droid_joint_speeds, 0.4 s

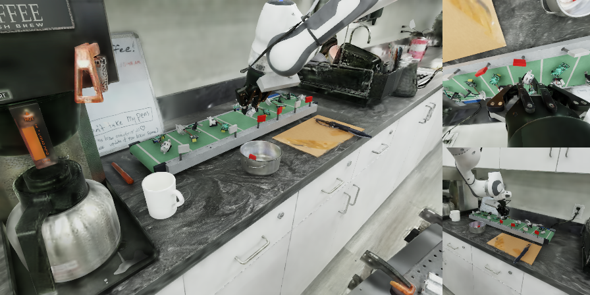R joints -9 28 20 -105 -23 149 26, 713 112 99, 32 -1 -95, 4 100 0, 32. Camera 46 625 425, 75 -45 -49, -52 -86 -1

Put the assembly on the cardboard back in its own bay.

[0.02, 0.06, -0.03, -0.01, -0.02, 0.06, 0.00, 1.00]
